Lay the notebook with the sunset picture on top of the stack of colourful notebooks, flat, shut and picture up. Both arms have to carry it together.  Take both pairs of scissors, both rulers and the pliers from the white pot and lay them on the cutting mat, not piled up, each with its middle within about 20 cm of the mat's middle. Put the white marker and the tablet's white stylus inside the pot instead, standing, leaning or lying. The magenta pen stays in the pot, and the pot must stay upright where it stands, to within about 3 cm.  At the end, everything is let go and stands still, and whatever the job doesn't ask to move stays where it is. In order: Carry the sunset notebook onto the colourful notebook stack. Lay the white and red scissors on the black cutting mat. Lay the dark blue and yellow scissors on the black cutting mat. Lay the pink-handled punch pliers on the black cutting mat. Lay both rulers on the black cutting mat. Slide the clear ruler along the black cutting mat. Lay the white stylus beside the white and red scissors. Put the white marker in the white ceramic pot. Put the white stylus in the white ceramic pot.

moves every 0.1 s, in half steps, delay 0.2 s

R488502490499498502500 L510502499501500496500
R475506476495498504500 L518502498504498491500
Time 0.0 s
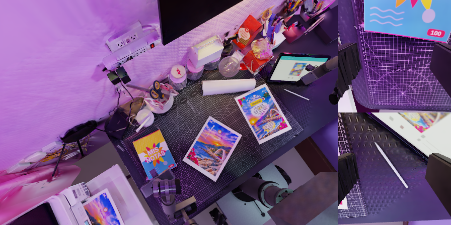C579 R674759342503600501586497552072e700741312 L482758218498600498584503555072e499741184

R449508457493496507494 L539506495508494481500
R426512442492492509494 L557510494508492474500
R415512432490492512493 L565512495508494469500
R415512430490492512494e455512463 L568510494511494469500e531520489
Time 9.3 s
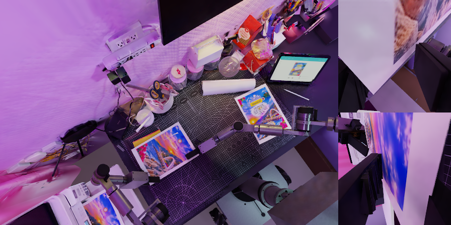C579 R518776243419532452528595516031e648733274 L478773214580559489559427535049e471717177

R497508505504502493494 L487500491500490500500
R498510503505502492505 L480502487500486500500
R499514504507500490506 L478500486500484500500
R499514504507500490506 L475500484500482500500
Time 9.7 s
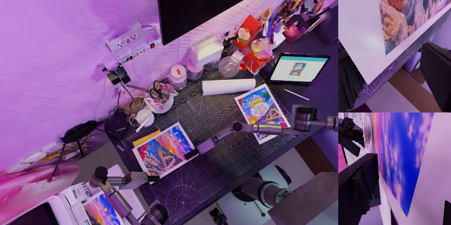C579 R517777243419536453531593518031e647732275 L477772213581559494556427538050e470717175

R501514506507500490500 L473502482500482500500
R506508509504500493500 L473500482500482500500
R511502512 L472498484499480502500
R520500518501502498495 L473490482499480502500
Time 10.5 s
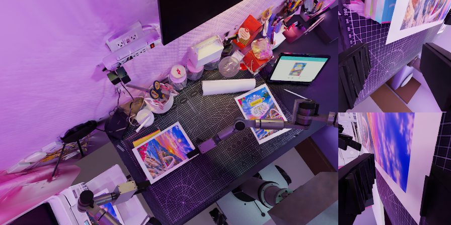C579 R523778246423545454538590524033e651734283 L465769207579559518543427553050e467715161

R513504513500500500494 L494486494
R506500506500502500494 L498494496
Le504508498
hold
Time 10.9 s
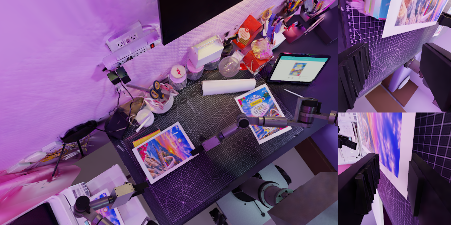C579 R526777248423544454538590523024e655737285 L464765207578559520541427554050e466714159

hold
hold
hold
hold
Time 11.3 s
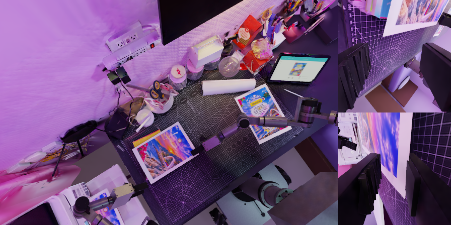C579 R526777249423544455538590523024e655737285 L464765206578559520541427554050e466714159

hold
R502504501500500500495
R505510503500500500495
R503506502500500500494
R500502500500500500494
R500500500500500500494
R500500500500500500495
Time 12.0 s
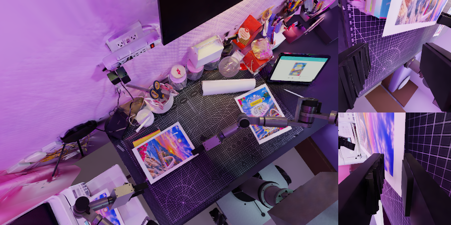C579 R527778249423544455538590523016e656738285 L464765206578559520541427554050e466714159

R500500500500500500495
R500500500500500500495
R500500500500500500495
R497500498500500500507
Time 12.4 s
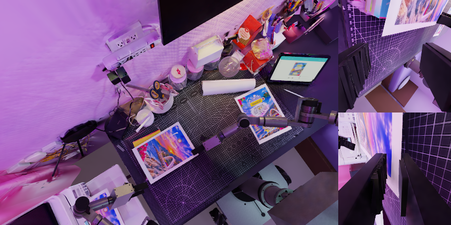C579 R527778249423544455538590523012e656738285 L464765206578559520541427554050e466714159

R492500497500502500500
R481500492500508500500
R473500490500510500500
R471500486498510499500
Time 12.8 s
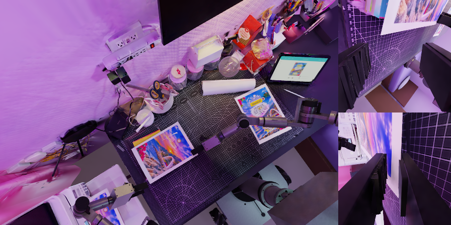C579 R525778249421544457538590522012e655737283 L464765206578559520541427554050e466714159

R468498484498512499500
R473498487500510500500
R479498489500508500500
R485498490
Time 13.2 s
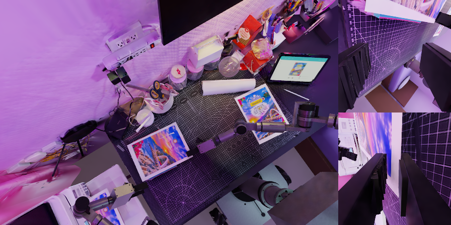C579 R518778246418544464540590519012e651735279 L464765206578559520541427554050e466714159

R492500495500502500500
R497500498500502500514
R498500499500500500513
hold
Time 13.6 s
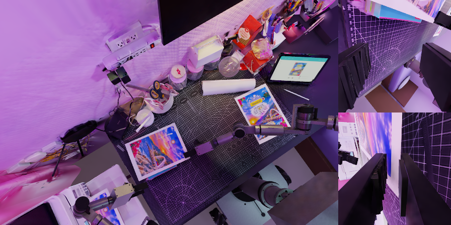C579 R516778245417545466541589517022e649734276 L464765206578559520541427554050e466714159

hold
hold
hold
hold
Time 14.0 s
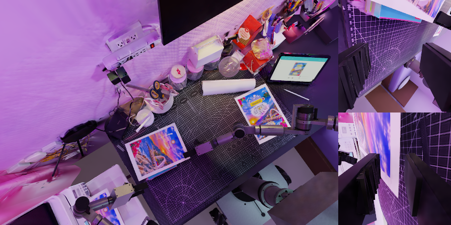C579 R516779246417545466541589518025e649734277 L464765206578559520541427554050e466715157

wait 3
R516496505501500498500 L501490506503494507500
R530492513502498497500 L502478508504492512500
R556484527506494494500 L505458515506488523500
R583480538508492491500 L508442524510480533500
R595488548512490489500 L514442533510480535500
R596488554510490488500 L515446546511478538500
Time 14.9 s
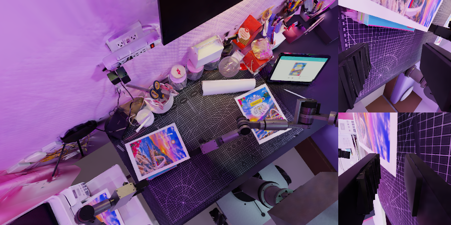C579 R525775248420549464544587521025e656737285 L465758210567568529546431555050e469718148

R597492556510492488500e564520542 L524456566510478540500
R598492552510492488500e562518529 L531466580510480540500
R598492552509492487500 L533472588511480538500e515526529
R598492552510490488500 L534474594511480538500e508524546
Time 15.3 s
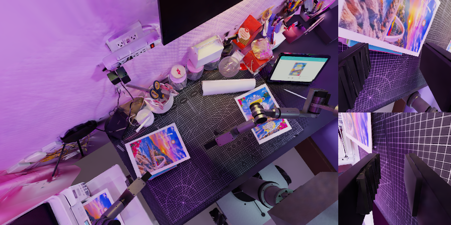C579 R550773259430561462551579533025e671741300 L469746226535582546556443560050e473721141

R598494552510490488500 L536472598512480537500
R598492552510492488500e555500533 L537472596511480538500
R597492549509492487500e552498527 L536472598511480538500
R600490549509490487500 L537470601510482540500
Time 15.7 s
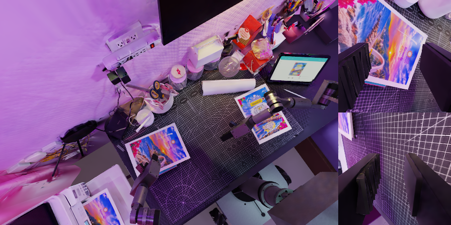C579 R569771269438569462555572542025e682741309 L475742243505584554559453566050e475725150

R598490552510490488500 L538470599511482538500
R598492552510490488500 L539466602514480538500e555520639
R597492549510490488500 L540468600511480538500e560508635
R597492549510490488500e552486522 L539466602511480538500
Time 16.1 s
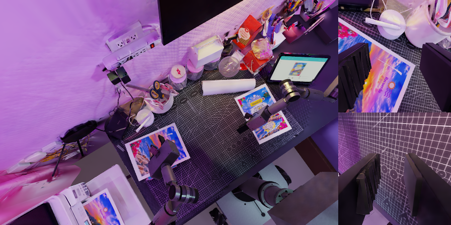C579 R593769280450579463559562552025e695739317 L482735267467574559559467574050e480726177

R599492550510492488500e553486518 L534474601512480537500
R597492549509492487500 L528480600512480537500
R599492550509490487500 L511498589510484533500
R599490550510490488500 L496516576506486528500
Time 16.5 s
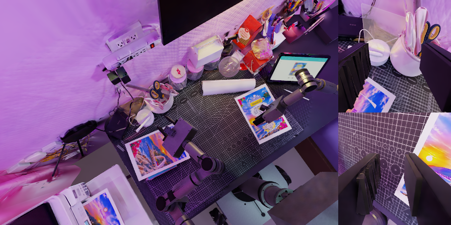C579 R615767291462586466560551561025e707734323 L488730289439556556554477581050e492725200

R599492550512490486500 L493516551502488518500
R599492550512492486500e557474511 L495510530502494511500
R598492547509490487500e559474505 L498504513
R598494547509490487500
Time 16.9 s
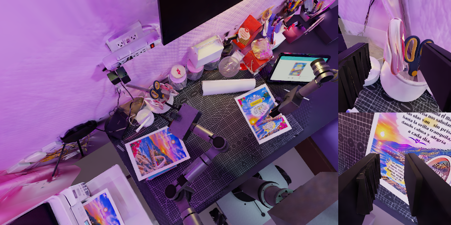C579 R634765300472591470560541569025e719727328 L487733300427544553550482585050e499723209

R600502549513490484500
R600508549514488483500
R599516546512488482500
R597522545512488482500e557470490
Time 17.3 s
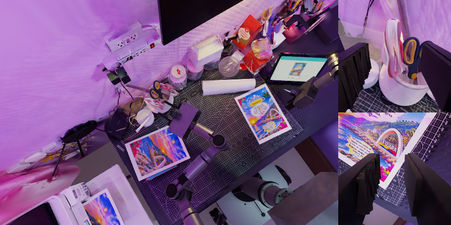C579 R656765310485596475557529577025e732720329 L487733301427543553550482585050e500723209

R599530543513486480500e552474486
R600534541516484479500
R589532536515486481500
R580530531512488482500
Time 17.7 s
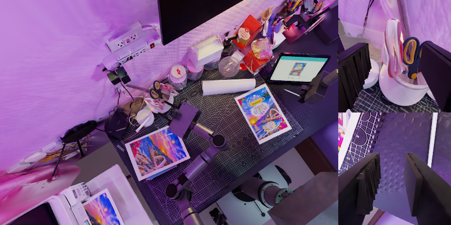C579 R677770320501599485551513585025e744713328 L487733301427543553550482585050e500723209

R555520522509492487500
R533510512503496492500
R514504504
Re499508494
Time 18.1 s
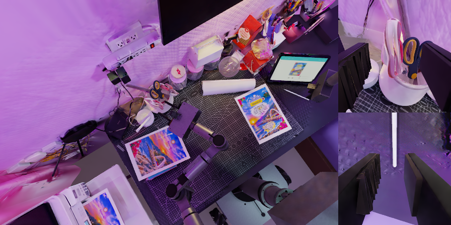C579 R691775326513599493544501590025e751707327 L487733301427543553550482585050e500723209

Re498510496
hold
hold
hold
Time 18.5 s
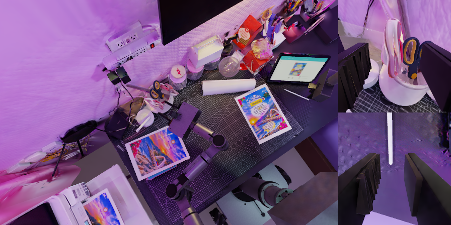C579 R693775326514599493544500590025e752707326 L487733301427543553550482585050e499723209

L491506506
L482512510
L469520515
L457528522
L460524521
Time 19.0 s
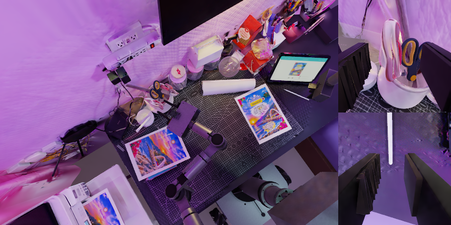C579 R693775326514599493544500590025e752707326 L484735304427543553551482584050e499722209

L465520520
L477512514
L487506506
L493504503500500500493
